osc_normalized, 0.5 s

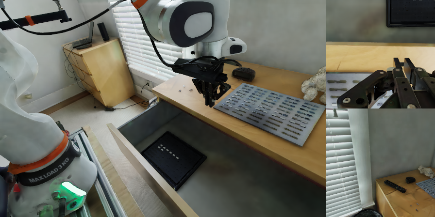R 480 -110 63, 2 -1 -100, -7 100 -1, 12. Camera 121 -403 407, 40 69 -60, 79 -60 -16

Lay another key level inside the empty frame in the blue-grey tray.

[0.265, -0.244, -0.004, 0.007, 0.003, -0.007, 0.73]
